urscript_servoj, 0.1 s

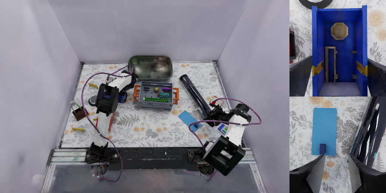R joints -40 60 40 -59 -51 -75, 200 -328 110, 59 52 -62, 66 -76 -1, 46. L joints -22 132 105 -77 -48 -107, 411 256 46, 12 76 -64, 99 -17 -2, 93. Camera -196 38 975, 54 1 -84, 0 -100 -1
servoj([-0.6954, 1.0500, 0.6951, -1.0252, -0.8968, -1.3019]) # right
rq_move(131) # right
servoj([-0.3815, 2.2965, 1.8257, -1.3441, -0.8448, -1.8690]) # left
rq_move(2) # left

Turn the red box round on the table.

servoj([-0.6356, 1.2145, 0.8853, -1.0864, -0.7444, -1.2775]) # right
rq_move(117) # right
servoj([-0.3836, 2.2699, 1.9598, -1.5006, -0.8389, -1.8707]) # left
rq_move(0) # left
